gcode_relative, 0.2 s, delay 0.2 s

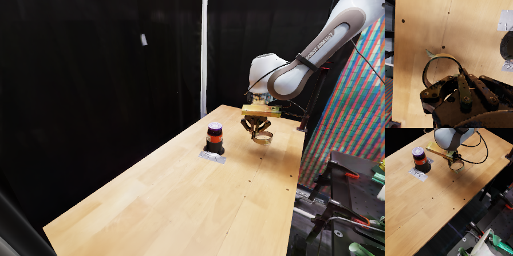R 524 7 82, -7 -2 -100, 95 32 -7, 4. Camera 356 660 477, 55 -67 -50, -78 -63 -1

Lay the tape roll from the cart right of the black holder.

G91 G1 X18.9 Y-3.4 Z-0.1 A0.0 B-0.5 C0.5 S0.0
